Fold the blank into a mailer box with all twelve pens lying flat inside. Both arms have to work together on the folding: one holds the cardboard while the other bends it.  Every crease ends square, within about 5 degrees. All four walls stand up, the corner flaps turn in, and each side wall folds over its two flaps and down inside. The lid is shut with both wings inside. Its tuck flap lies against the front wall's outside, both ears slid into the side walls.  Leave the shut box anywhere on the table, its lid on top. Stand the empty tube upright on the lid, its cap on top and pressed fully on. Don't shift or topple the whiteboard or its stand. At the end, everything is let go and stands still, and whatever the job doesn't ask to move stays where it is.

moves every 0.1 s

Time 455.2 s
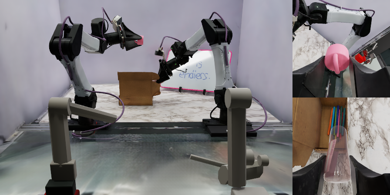C517 R513585604414550500498497600041 L489529571596481519501434425043

R514495488495500502490
R513495488495500502490
R511497486494500502490
R509499484494499502490
R508501483493499501490
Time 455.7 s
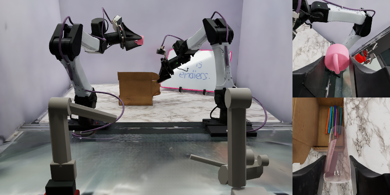C517 R515584605413550502500495600041 L489529571596481519501434425043

R507501484493498501490
R507501484494498502490
R506500485494498502490
R504500488495499501490
R501499494497499501490
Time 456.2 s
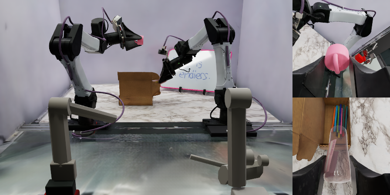C517 R516584601413549499499500600041 L489529571596481519501434425043

R500500497
hold
hold
R500502501
R500502501
R500502501
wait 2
R500501502
R500501502
R500486500499501500490
R499470498497501501490
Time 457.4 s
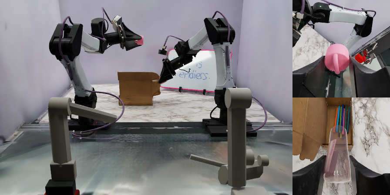C517 R517584600413548497498502600041 L489529571596481519501434425043

R498458497495501501490
R497443501498504509490
R497436503501506516490
R499451501501505516490
R500453499502505518490
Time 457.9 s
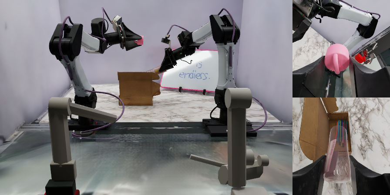C517 R517567600408539502504502600041 L489529571596481519501434425043

R500455497501503520490
R500459495501503519490
R503451491503501520490
R505448486505499519490
R507450482504498518490
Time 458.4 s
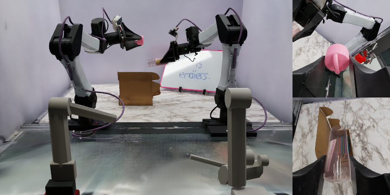C517 R520555596402519506506504600041 L489529571596481519501434425043

R510454476504497517490 L504503501500500505490
R512459471503496515490 L508505503500500509490
R512466472502496513490 L510506504500500511490
R513469469503494511490 L511510504500500513490
R512473469504494509490 L512517504498500514490
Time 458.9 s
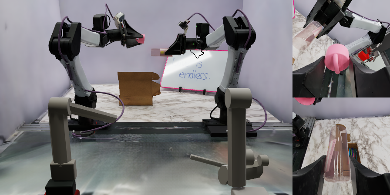C517 R526543584400503501501501600041 L491527572598489518506435424043

R512479469504494507490 L511519505498499514490
R510482474503495505490 L509517504498499512490
R507487480499500505490 L511518505499499514490
R504492486495505504490 L512518505499499516490
R502496493494507504490 L511515504500500514490
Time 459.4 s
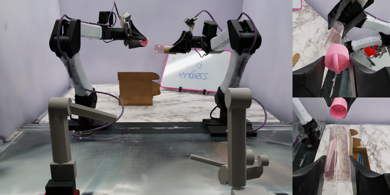C517 R530539572400497494494499600041 L495530574598503518516436425043

R497494500496507503490 L507514501500499511490
R492493507498506502490 L502514499500499507490
R489495510498506501490 L501510498500500505490
R488495509499505501490 L502505497
R487493509500504501490 L502503497
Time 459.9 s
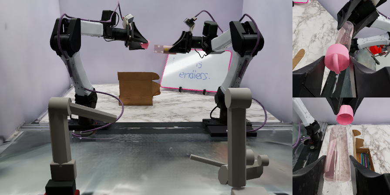C517 R529539570400497494494501600041 L496533575597510520522436426043

R487490510502504501490 L502501497
R489488511503505501490 L501499499
R491488512502505501490 L501499500
R493491512501506501490
R494492512501505501490
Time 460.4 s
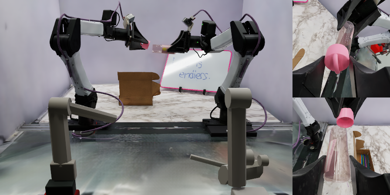C517 R527538569400497494494500600041 L496533574598511519522437425043

R495491512501505501490
R495491511501505501490
R495492510501505501490
R497497508500504501490
R498501506
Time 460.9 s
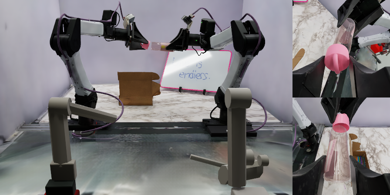C517 R526536571400496497497498600041 L496533574598511519522437425043

R500502504
hold
hold
hold
hold
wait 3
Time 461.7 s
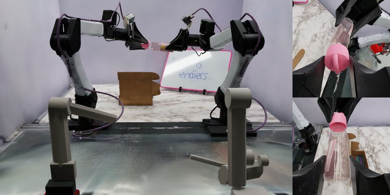C517 R525536573400496499499499600041 L496533574598511519522438425042

hold
hold
hold
hold
hold
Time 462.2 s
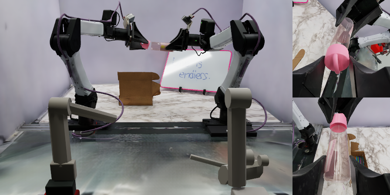C517 R525536572400496498499498600041 L496533574598511519522438425042

hold
hold
hold
hold
L507498499500500501490
L513496499500499502490
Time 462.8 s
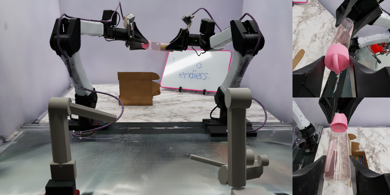C517 R525536572400496498498498600041 L497533574598511518521438425042

L513498499
L508501502
L501507502
L499510501
L498511501499499496490
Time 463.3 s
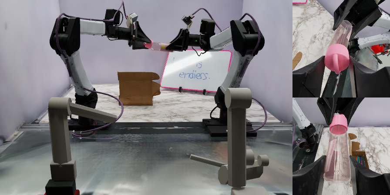C517 R526537572400496498498499600041 L500533574598511519522439424043

L498512501499499491490
L498511501499499485490
R499496501 L499507500499500480490
R499496501 L499499500501501477490
R499496501 L499496499501501475490
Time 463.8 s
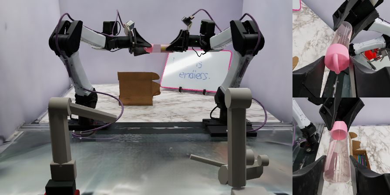C517 R526537572400497498498500600041 L500538574598494520511434426043

R499496501 L500493499501501477490
R499496501 L500491499502501480490
R499496501 L501489499502500487490
R499496501 L502488499502499493490
R499496501 L501488500502498496490
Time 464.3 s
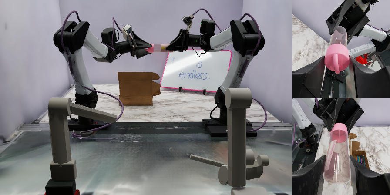C517 R526537572400496498498499600041 L501538574596478518498433426043

R499498501 L501491500501498497490
L500492500501498498490
L500493500
L500493500
L500494500
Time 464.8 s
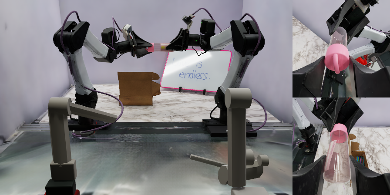C517 R526536572400496498498498600041 L501538574595477519498433426043

L499494499
L500495499
R500503500 L500496499
R500504501 L500497499
R500504501 L500498499
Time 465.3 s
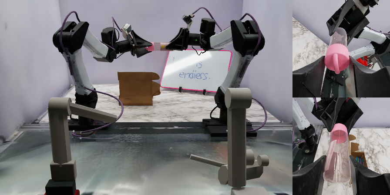C517 R526535572400495498498497600041 L501537574595476520499433425043

R500504501 L500498499
R500504501 L500498499
R500504501 L500498499
R500504500 L500498499
R500504500 L500498499
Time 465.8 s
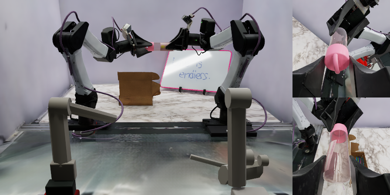C517 R525535572400496498498498600041 L501537574595476520499433426043

R500504500 L500498499
R500504500 L500498499
R500504500 L500498499
R498503501491500499490 L503498499506501500490
R495503501483500499490 L505498498512501500490
R494503501476499499490 L506498498516501500490
R494501501471500499490 L507497497519501500490
R494500501468500499490 L507497496523501499490
R494500500465500499490 L507497496526501499490
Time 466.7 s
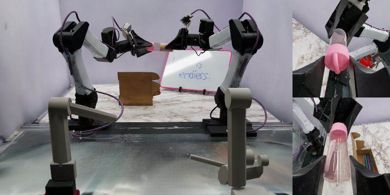C517 R525536574400496499498515599041 L501537575595475519500439421043

R494500500461500499490 L508497495529501500490
R495500499460500499490 L508499494529502500490
R495501498459499499490 L508500492531502501490
R495500498458500499490 L508502491531503501490
R495500498456500499490 L508504490533503502490
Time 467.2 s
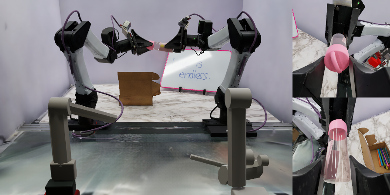C517 R524536575400496499498542591042 L501536575594471517501453412042

R495499498455500499490 L508505489534503502490
R495497499463500499490 L508506489530503503490
R496495502471502499490 L507507491525502503490
R496493506479505500490 L506509493519501503490
R497491510484508500490 L505510496515501503490
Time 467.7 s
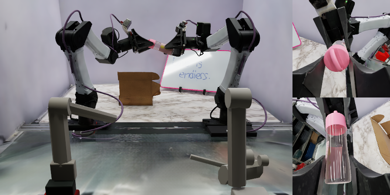C517 R524538573400498492493564576042 L502535573594468509499470405042

R497491512487509501490 L505511498513500503490
R497491513489509501490 L504512499511500503490
R497490514490509501490 L504512499511500503490
R497491514490509501490 L504512499510500503490
R497491514491509501490 L504512499510500503490
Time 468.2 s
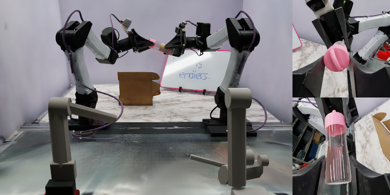C517 R523538573400498492492567574042 L502534572594467508498473404042

R497491514492510501490 L504513499509500504490
R497491514493510501490 L504513500508500504490
R497491514493510501490 L504513500507500504490
R497491514493510501490 L504513500507500504490
R498493512494508501490 L503510500505500503490
R498494509496506501490 L502508500504500502490
R498496506497504501490 L502506500503500502490
R499497504498502501490 L501504500502500501490
R499499501499500501490 L501502500500500500490
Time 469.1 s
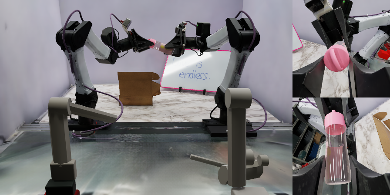C517 R523538573400498492492568573042 L502534572594467507498474403042

R499499500 L500502500
hold
L501502499
L501502499
L501502499
L501502499
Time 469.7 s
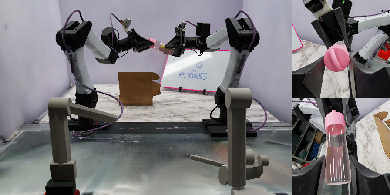C517 R523537573400497491491568573042 L502534572594467507498475403042

L501503499
L501503499
L501504500
R500501502 L501504500
R500501502 L500503500
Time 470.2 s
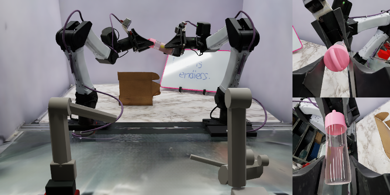C517 R523537572400497491491568573041 L502534572594467507498475403042

R500501502 L500503500
R500501502 L500503500
R500501502 L500503500
R498500502507504499490 L502504501495498501490
R496498502515506498490 L504505501490497502490
R495497502521509497490 L505506501485495502490
R494497503527511497490 L505506503481493502490
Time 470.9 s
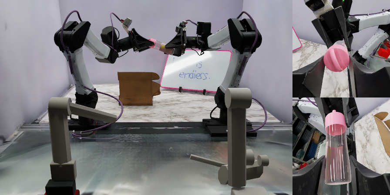C517 R524537570400499493493564576041 L503534570595469506498476403042

R493497507532513497490 L504507508476491502490
R493498510535514497490 L504509512471489501490
R493499512537514496490 L505511514469489501490
R494499512538514496490 L505511514468489501490
R494500513540515496490 L505512516466488501490
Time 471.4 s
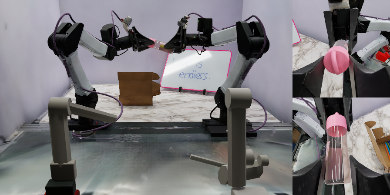C517 R523535567400502503504542591042 L503532568595472514503465406043

R494501514540515495490 L505513518464487502490
R495503514540515495490 L506515519463487502490
R496503513537515495490 L505516518465488503490
R497502512530511496490 L505516516470490503490
R497502511523507496490 L504517516475492503490
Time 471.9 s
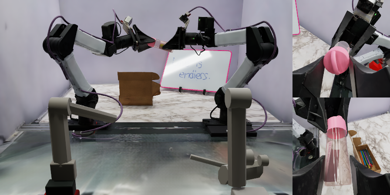C517 R522535566402501519519511598043 L503531569593476528511446417043

R498502510516504496490 L504517515480493502490
R498501507512501497490 L504516511484495502490
R498500505511500498490 L503515510485496502490
R498499505511500498490 L503515510486496502490
R498498504511500499490 L503514509486497502490
